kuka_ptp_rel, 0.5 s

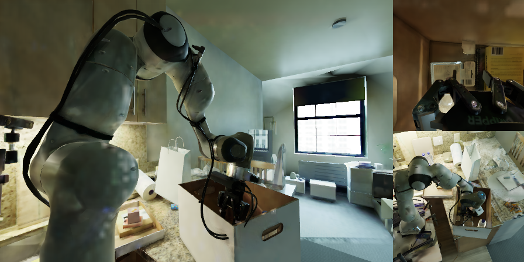R joints 4 15 -17 -133 11 132 1, 440 -89 155, -25 13 -96, 37 93 3, 62. Camera -107 -349 498, 81 59 1, 59 -81 -1

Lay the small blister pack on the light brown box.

PTP_REL {A1 -1.27, A2 9.74, A3 1.83, A4 5.09, A5 3.51, A6 -5.18, A7 -1.89}
GRIP(62.4)
